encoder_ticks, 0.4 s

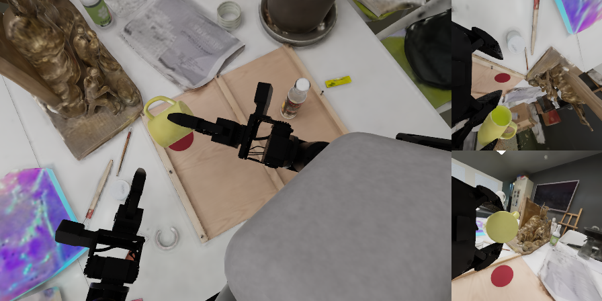R joints -10 -37 52 -120 -100 -11 -19, 435 56 231, 71 66 -24, 0 -34 -94, 79. L joints 38 38 4 -129 96 13 22, 372 215 132, 77 -33 -55, 28 -60 75, 84. Camera 155 62 898, 23 -11 -97, -45 -89 0
1938,1632,2642,677,905,1925,1837,79,2480,2476,2090,584,3143,2196,2302,84

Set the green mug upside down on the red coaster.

1938,1632,2642,677,905,1925,1837,50,2451,2458,2018,533,2988,2174,2510,84
